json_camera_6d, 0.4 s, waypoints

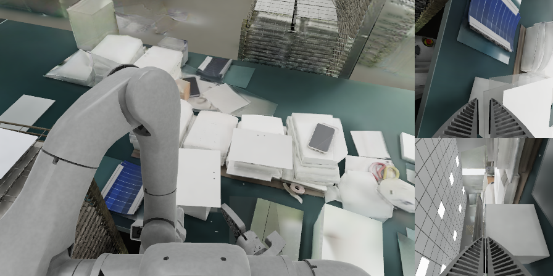R 56 232 947, -51 -65 57, -3 67 74, 2. L -103 241 922, -2 1 100, 3 -100 1, 17. Camera 982, 3 -67 -74
{"right": {"position": [0.056, 0.232, 0.947], "rotation": [0.860, -0.361, 0.362, -0.028, 0.673, 0.739], "gripper": 0.002}, "left": {"position": [-0.103, 0.241, 0.922], "rotation": [-0.999, -0.028, -0.021, 0.028, -1.000, 0.006], "gripper": 0.017}}

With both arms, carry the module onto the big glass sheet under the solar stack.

{"right": {"position": [0.052, 0.234, 0.947], "rotation": [0.854, -0.371, 0.364, -0.022, 0.673, 0.739], "gripper": 0.000}, "left": {"position": [-0.101, 0.241, 0.922], "rotation": [-0.999, -0.027, -0.020, 0.027, -1.000, 0.006], "gripper": 0.000}}
